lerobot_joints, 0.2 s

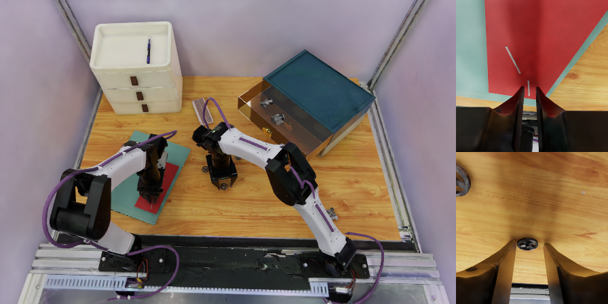R joints 50 136 113 -67 -1 35, 261 36 13, -1 1 -100, 26 -97 -1, 36. L joints -12 88 48 -51 -5 -10, 196 272 27, 1 9 -100, -5 -100 -9, 12. Camera -164 1 957, 51 2 -86, 3 -100 -1
{"right_j1.pos": 49.6, "right_j2.pos": 136.1, "right_j3.pos": 112.7, "right_j4.pos": -66.7, "right_j5.pos": -0.7, "right_j6.pos": 35.0, "right_grip.pos": 42, "left_j1.pos": -12.3, "left_j2.pos": 87.6, "left_j3.pos": 47.7, "left_j4.pos": -50.5, "left_j5.pos": -4.9, "left_j6.pos": -9.6, "left_grip.pos": 14}

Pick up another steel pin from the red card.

{"right_j1.pos": 49.5, "right_j2.pos": 135.3, "right_j3.pos": 114.2, "right_j4.pos": -68.4, "right_j5.pos": -0.8, "right_j6.pos": 34.8, "right_grip.pos": 42, "left_j1.pos": -11.5, "left_j2.pos": 88.1, "left_j3.pos": 47.1, "left_j4.pos": -48.3, "left_j5.pos": -4.3, "left_j6.pos": -8.3, "left_grip.pos": 13}
